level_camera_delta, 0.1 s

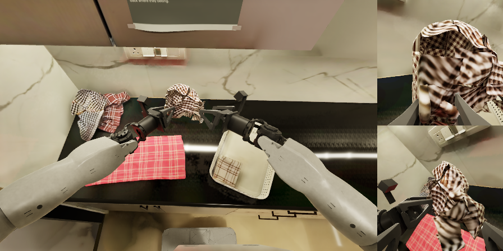R 69 545 369, -78 18 60, 57 61 55, 89. L -78 602 417, 65 17 74, 73 -43 -54, 35. Base. Head 0 60. Camera 869, -1 87 50, 100 1 0

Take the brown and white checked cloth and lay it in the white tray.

R500508499492503513500 L500500500500500500465 B500500500
